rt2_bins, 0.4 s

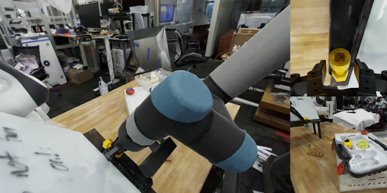R 487 269 234, 61 -2 -79, 12 99 7, 39. Camera 265 450 559, 48 -72 -50, -85 -53 -4

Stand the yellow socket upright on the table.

0 128 128 128 128 127 128 254
